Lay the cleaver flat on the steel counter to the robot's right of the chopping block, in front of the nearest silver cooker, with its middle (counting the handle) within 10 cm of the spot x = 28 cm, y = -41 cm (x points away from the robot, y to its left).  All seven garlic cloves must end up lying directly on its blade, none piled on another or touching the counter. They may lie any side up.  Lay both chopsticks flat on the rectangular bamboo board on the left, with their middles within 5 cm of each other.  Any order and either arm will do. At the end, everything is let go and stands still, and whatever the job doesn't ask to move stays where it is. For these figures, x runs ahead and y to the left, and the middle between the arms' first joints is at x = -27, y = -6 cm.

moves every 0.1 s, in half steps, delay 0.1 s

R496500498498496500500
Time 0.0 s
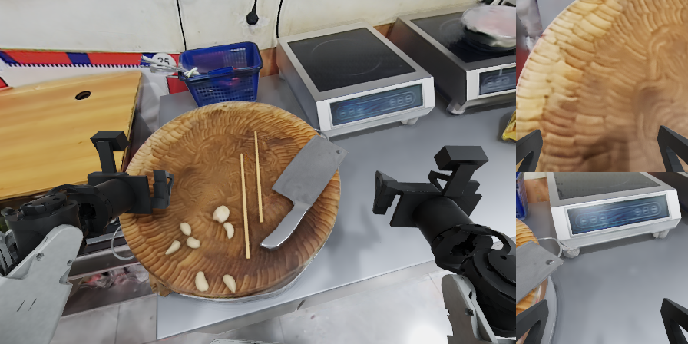C554 R555593312505536593600501494089e541584154 L435599318507564577600497493089e400583174

R498504496494492498500
R491506493488480499460
R487504493486470497461
R486500495486466495476
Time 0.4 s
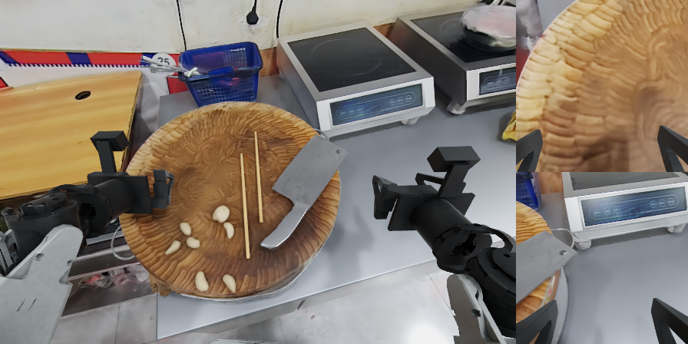C554 R550594311491542590600503508053e548584154 L435599318507564577600497493089e400583174

R490498495483466493500
R488498495483466491500
R488498495485466491500
R488498497485466491500
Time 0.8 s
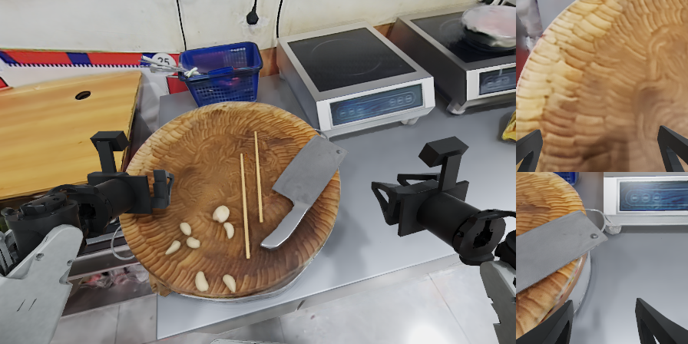C554 R547594309474551582596503529049e564583158 L435599318507564577600497493089e400583174

R484502495485464489500
R486502497485464487500e620470551
R492504497485466487500
R492504495485464485500
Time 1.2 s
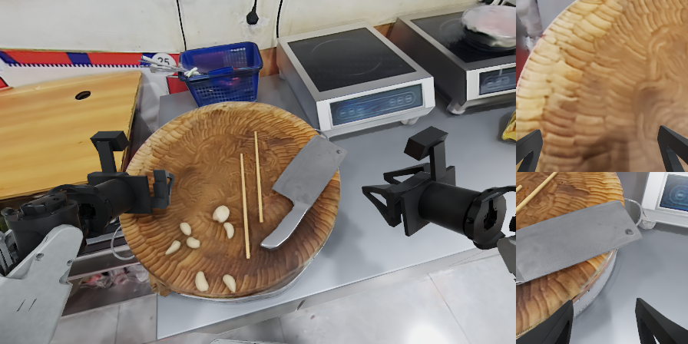C554 R540594307455561565584503555049e586579168 L435599318507564577600497493089e400583174

R492502499487464483500
R494500500491466483500
R494500500491466483500e598446577
R494500500491466483500e594442581
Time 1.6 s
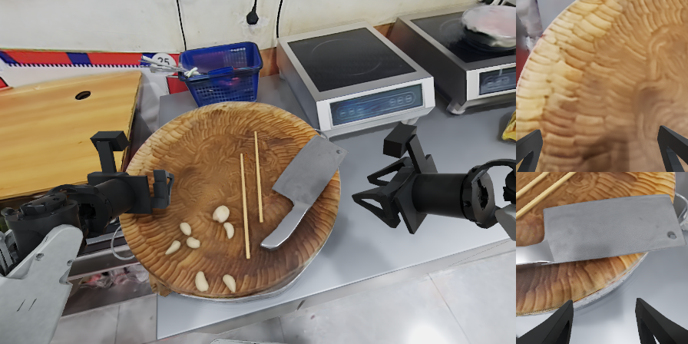C554 R535595306447569549569502572049e601573179 L435599318507564577600497493089e400583174

R496500500491464481500e585440588
R500496506492466478500
R499496508494466478500
R494498506496464478500e549450589
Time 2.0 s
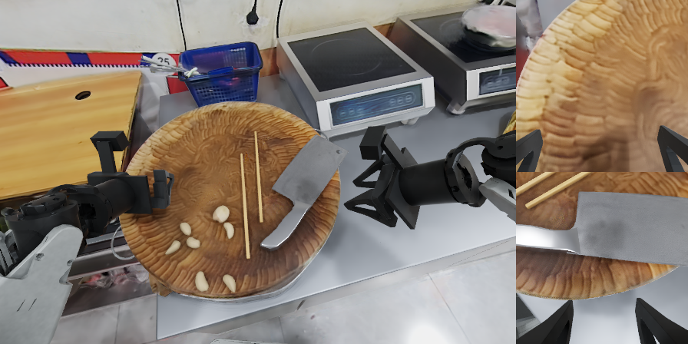C554 R530596303444578528547502588049e615563195 L435599318507564577600497493089e400583174

R492496507496462478500e541452591
R492496507498460478500e533454594
R493494509498458476500e525456596
R490496507500456474500e517460597
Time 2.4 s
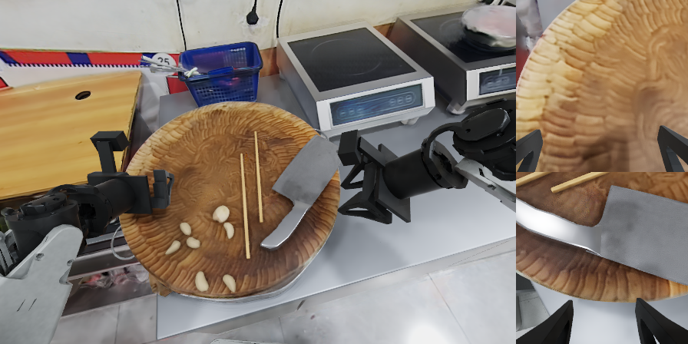C554 R526597302447583515530502595049e620558207 L435599318507564577600497493089e400583174

R488496507500452472500e509464598
R486494507502450472500e501468598
R485494509504450472500e495472597
R481494509506448471500e489476595
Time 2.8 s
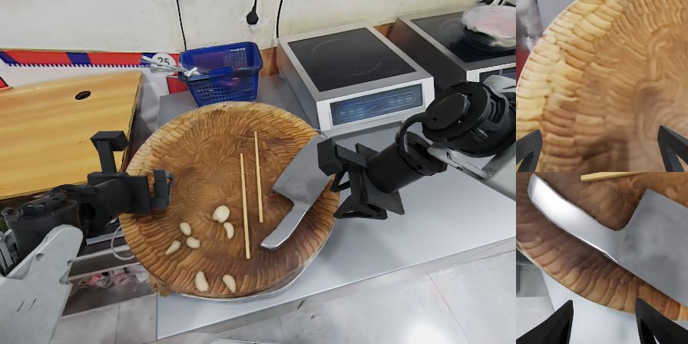C554 R523598300454589502507501600049e621555219 L435599318507564577600497493089e400583174

R477494510506448473500e481482592
R471492510508450475500e476486588
R465490511510452477500e472490582
R465490511513454481500e473488574
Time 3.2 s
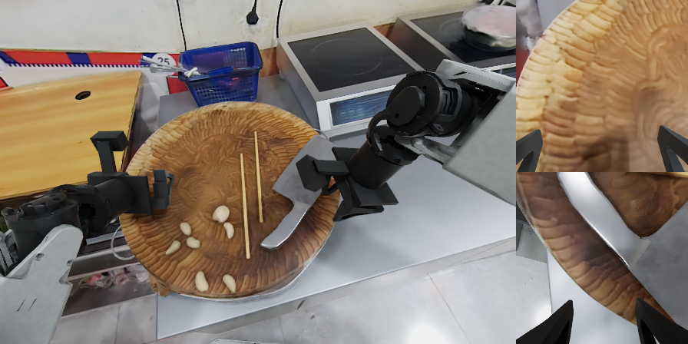C554 R521599299470595493478501597049e619551232 L435599318507564577600497493089e400583174

R467490512511460485500
R471490510511464487500
R471494508511466487500
R470494504513466487500
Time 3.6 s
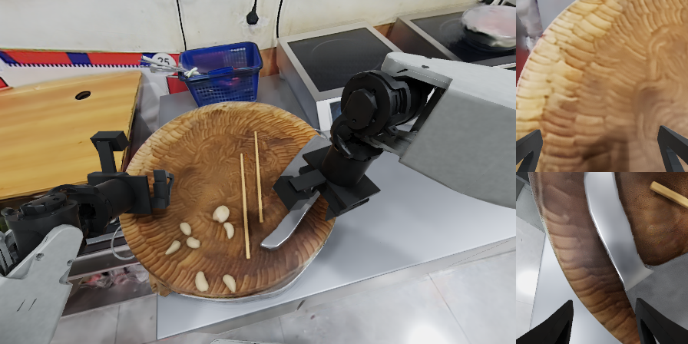C554 R515599299486599492448499585049e614549244 L435599318507564577600497493089e400583174

R468494502513466491500e486476551
R478494504508480495500e495470540
R483488509508482495500
R483488513512480495500
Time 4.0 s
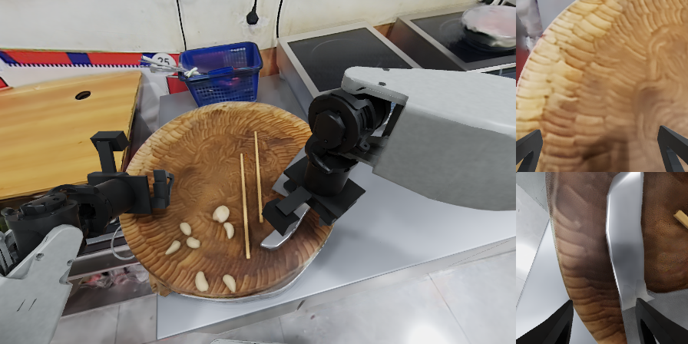C554 R513600297494600494433500574049e612546251 L435599318507564577600497493089e400583174

R476494506512478495500
R480498495506486498500e494480529
R480498497506486498500e496474530
R483490509510482497500
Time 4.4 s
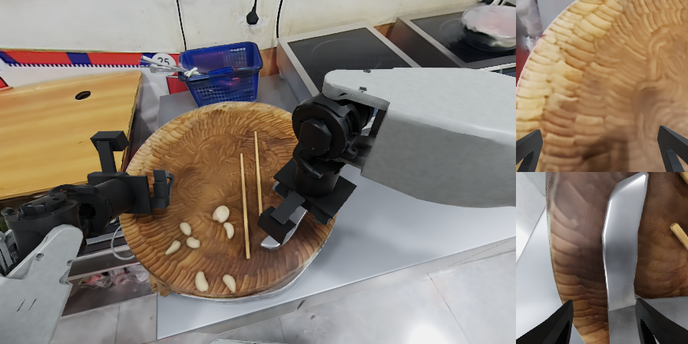C554 R510601296499600498424500565049e611543255 L435599318507564577600497493089e400583174

R481484513510484499500
R484492503504492500500
R490498499e499492510
R494500498e500492506
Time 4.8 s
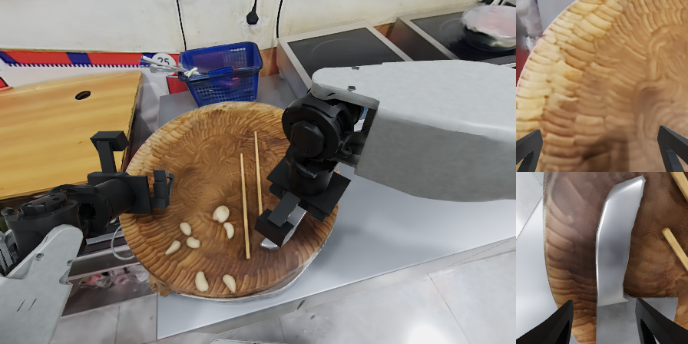C554 R508599298499600502420498560049e610541258 L435599318507564577600497493089e400583174

R494496504
R494496504
R494496504
R494498500
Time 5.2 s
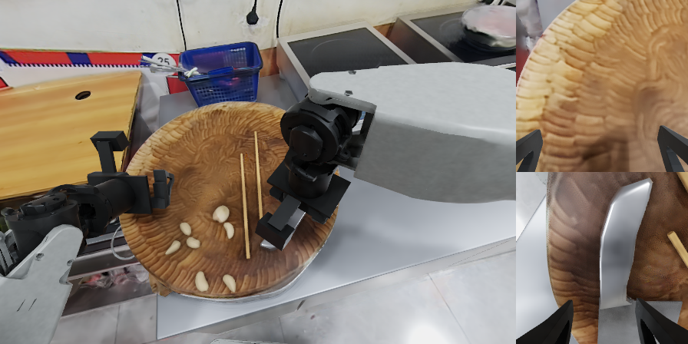C554 R509599298500600502419499559049e610540259 L435599318507564577600497493089e400583174

hold
hold
hold
hold
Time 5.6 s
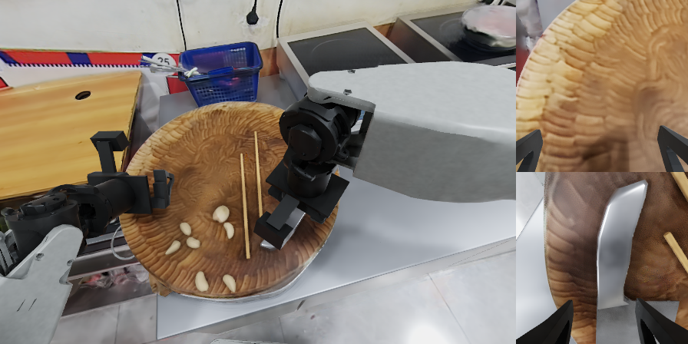C554 R508599298500600502419498559049e610541259 L435599318507564577600497493089e400583174

hold
R496510502
R494520506
R492536507500502502500
R496548506
R502546498e498504500
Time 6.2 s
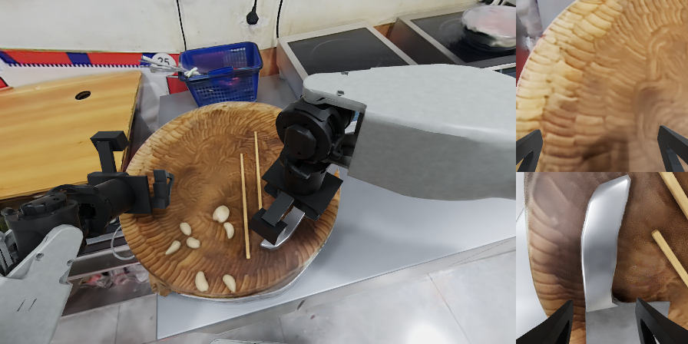C554 R506603300497600504420496560049e609541260 L435599318507564577600497493089e400583174

R502534494e498496504
R504514506502500498489
R505502520504500500489
R507502514502500500474
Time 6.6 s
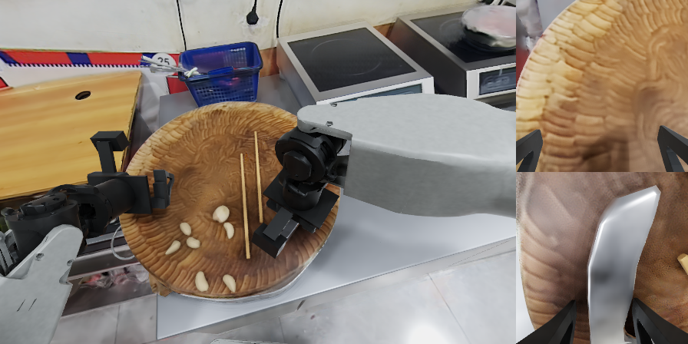C554 R506609299498600502420497560038e608542260 L435599318507564577600497493089e400583174

R506504506500500500480
R504502502500500500472
R506502504500500500473
R506502504500500500473
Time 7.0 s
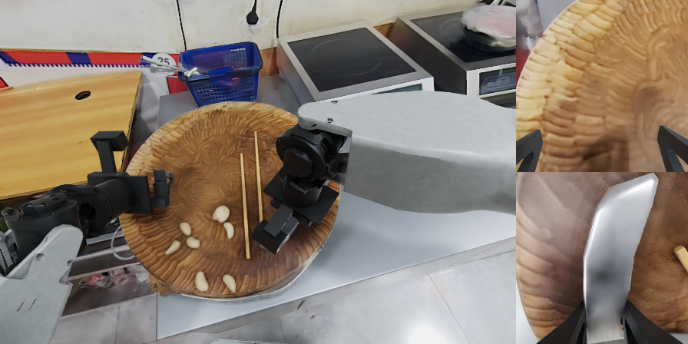C554 R506609299498600502420497560028e608542260 L435599318507564577600497493089e400583174

R506504504
R506498504e504488506
R504492502e503486508
R502476506
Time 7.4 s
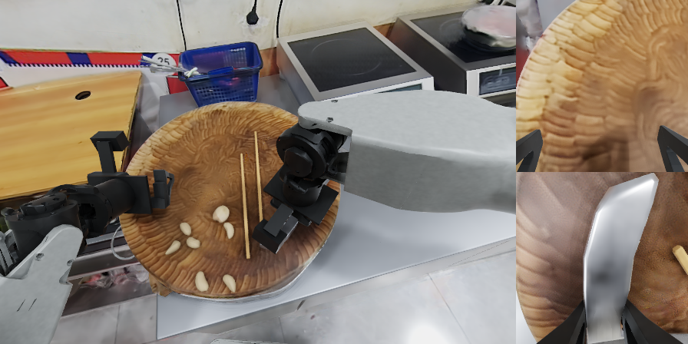C554 R506609299498600502419497559028e608541260 L435599318507564577600497493089e400583174

R502470502
R502460506
R503454508
R505462510
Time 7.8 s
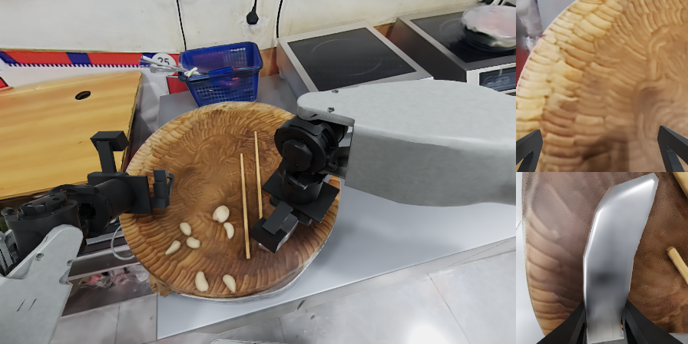C554 R506604299497600501419497559028e608539262 L435599318507564577600497493089e400583174

R507474508
R508486505e507480508
R508490503e506482506
R507488510
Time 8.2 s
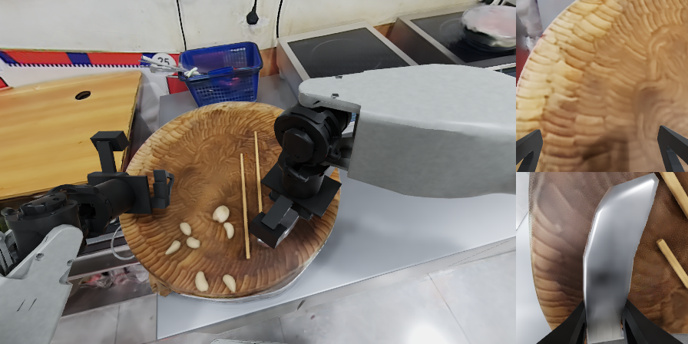C554 R506602298498600501419498559028e609538263 L435599318507564577600497493089e400583174

R505490510
R507492508
R507492508
R504494506
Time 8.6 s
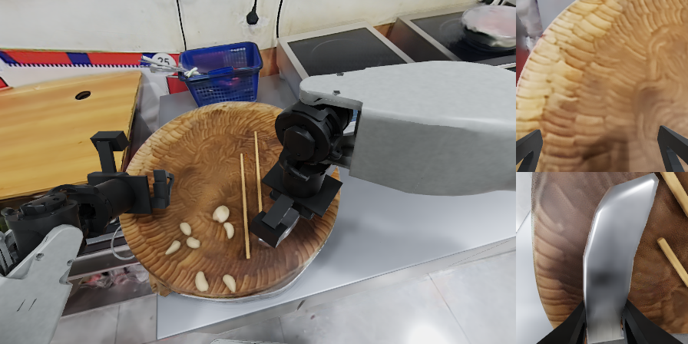C554 R506601299498600501419498559028e609537263 L435599318507564577600497493089e400583174

R502496506
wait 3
R502500500 L508496499
R506500502 L516490497
R510500501 L524488496496512500460
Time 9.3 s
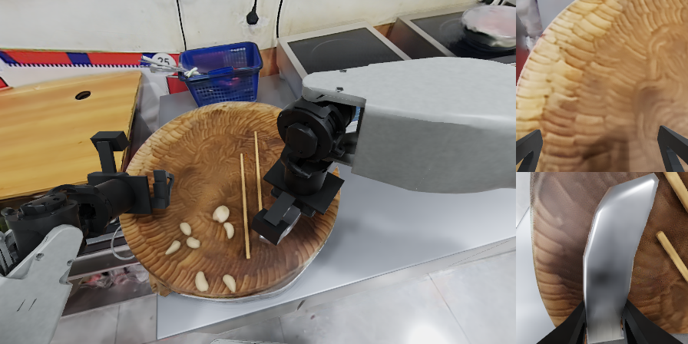C554 R507601300498600502420497560028e610536263 L435599318507564576600497493089e398583175

R512500501 L532488496494522500460e422480536
R516498501 L526488500492532503460e382464557
R520498501 L514486503492538507473e361450570
R526500502 L516488501488544507489e357440581
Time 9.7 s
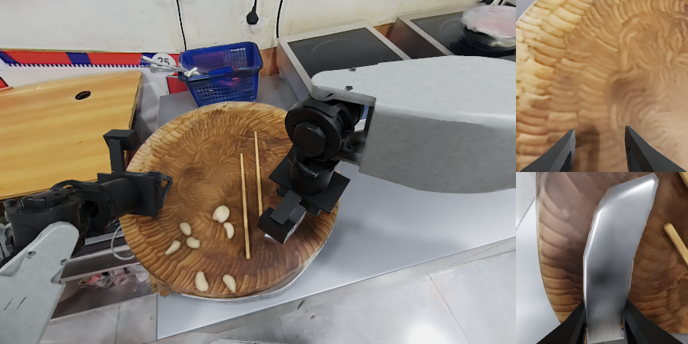C554 R509601300498600502420497560028e612535261 L441598317517567572598495481034e390580179

R530500504 L518490499488548507500e354428593
R534500504498502498490 L524494496486552507500e353414603
R536500503 L522494496487554509500e354402615
R538498503 L520496497485556511500e359390629
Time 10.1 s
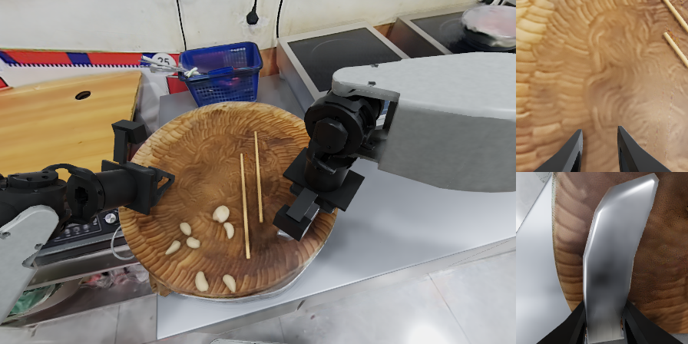C554 R516600301499600502420498560028e616533258 L446596316533571562590495457027e370571192

R542498503 L520496497485558513500e366380638
R544500505 L518496499485560515500e376372645
R546500505 L514494501487562517500e390370648
R546500505 L510492503487562517500e408372645
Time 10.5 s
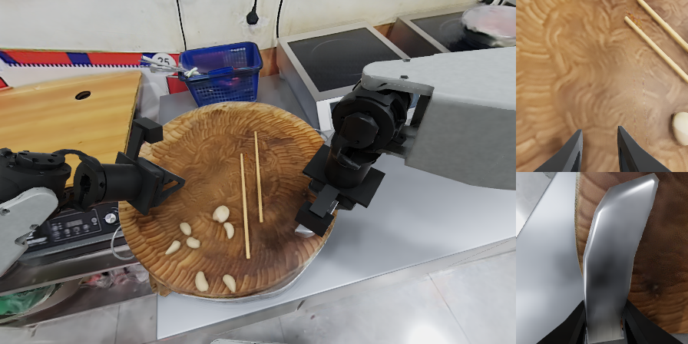C554 R524600302498600502420498560028e621530254 L452596314544576547577495436027e356560207

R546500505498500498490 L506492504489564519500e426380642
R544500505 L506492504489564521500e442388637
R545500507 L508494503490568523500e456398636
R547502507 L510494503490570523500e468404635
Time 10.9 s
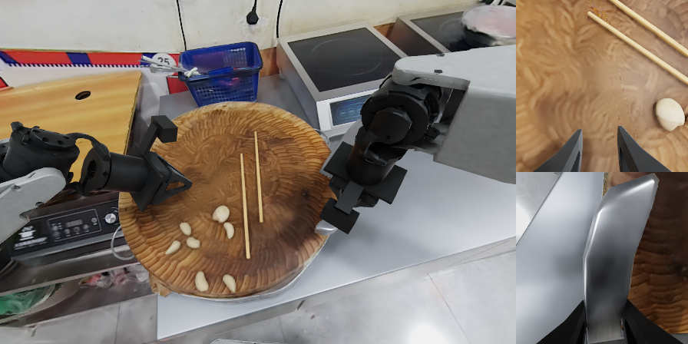C554 R531600303499600501419498559028e625528250 L455596313549579536563495423027e349551219

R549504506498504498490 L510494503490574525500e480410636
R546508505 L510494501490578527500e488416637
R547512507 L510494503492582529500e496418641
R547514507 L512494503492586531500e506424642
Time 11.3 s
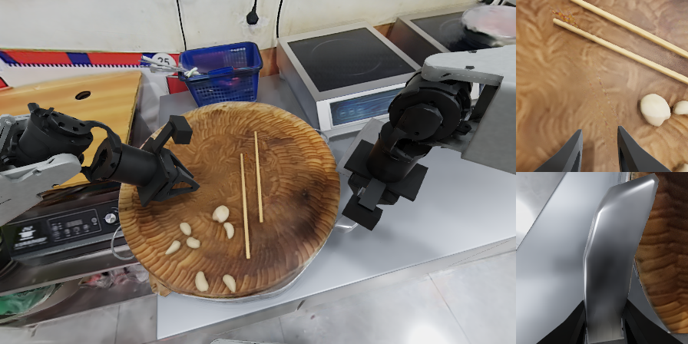C554 R540601304499600501420498560028e629525245 L459596312552583522544496410027e348545231

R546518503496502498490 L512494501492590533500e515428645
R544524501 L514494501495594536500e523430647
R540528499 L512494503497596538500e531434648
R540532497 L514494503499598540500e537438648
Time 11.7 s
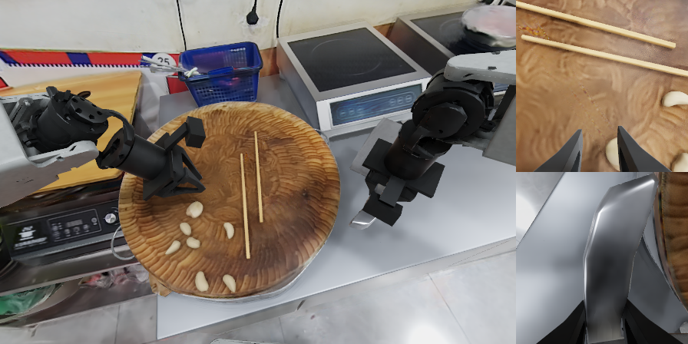C554 R548603306499600500420499560028e632523241 L462597311551586510524497403027e349541241

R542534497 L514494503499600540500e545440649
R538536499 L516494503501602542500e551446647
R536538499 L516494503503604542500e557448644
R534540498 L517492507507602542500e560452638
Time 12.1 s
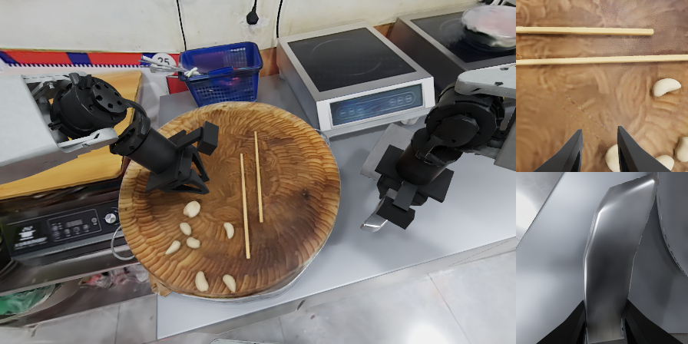C554 R554609306499600500420499560028e633523238 L466597310545589497497498400027e352538251

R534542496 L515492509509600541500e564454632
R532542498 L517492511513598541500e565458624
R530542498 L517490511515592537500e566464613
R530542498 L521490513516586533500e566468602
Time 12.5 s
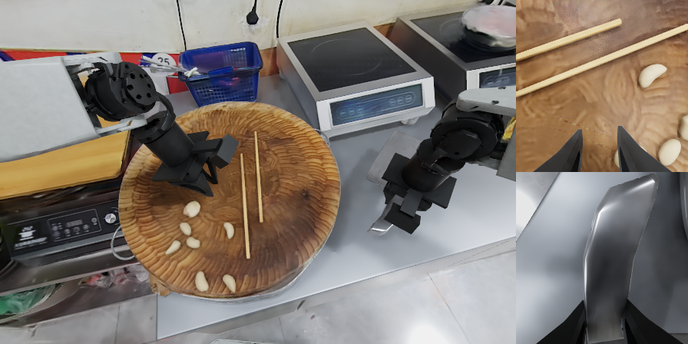C554 R560616307499600500420499560028e633524236 L468598309530594486461498408027e359534264

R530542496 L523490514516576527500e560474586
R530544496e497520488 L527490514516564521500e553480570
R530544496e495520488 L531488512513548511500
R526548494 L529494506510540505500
